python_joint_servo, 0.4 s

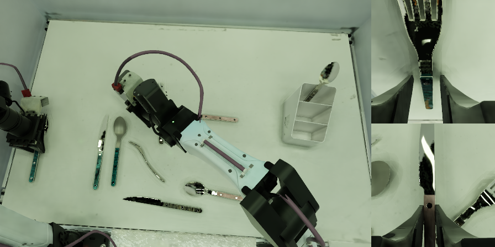R joints 48 130 99 -9 -5 -5, 391 143 69, 44 61 -65, 81 -58 0, 12. L joints 28 115 75 -54 -2 28, 266 474 13, -8 0 -100, 1 -100 0, 30. Camera 157 -4 749, 28 2 -96, 6 -100 -1
right.servo_j([0.832, 2.271, 1.724, -0.163, -0.080, -0.081])
right.gripper.move(0.012)
left.servo_j([0.486, 2.012, 1.309, -0.938, -0.043, 0.481])
left.gripper.move(0.030)

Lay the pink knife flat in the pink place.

right.servo_j([0.810, 2.090, 1.405, -0.012, 0.007, -0.013])
right.gripper.move(0.000)
left.servo_j([0.437, 1.885, 1.350, -1.062, -0.025, 0.422])
